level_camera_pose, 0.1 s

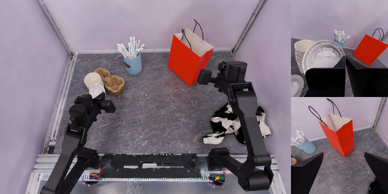R 279 665 482, -10 54 84, 97 26 -5, 86. L -224 720 418, 30 20 93, 91 -34 -22, 0. Camera 971, -3 87 49, 100 4 0
R570666370490554584597526495086 L444680354530520593591466478000

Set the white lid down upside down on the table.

R564662368481547586591541497086 L448673352537511592587461470000
